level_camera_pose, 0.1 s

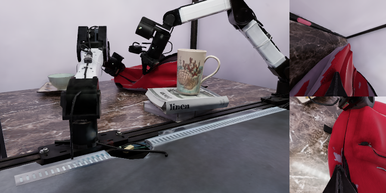R 2 173 1077, -37 84 39, 53 -16 83, 4. L -101 185 1272, 54 35 76, 50 -86 4, 0. Camera 269, 0 25 97, 100 1 0
R501543519463584539553484583004 L475546568554535576550414504000

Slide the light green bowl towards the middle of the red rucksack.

R502545519464584540554484583000 L477547567557536574549413505000
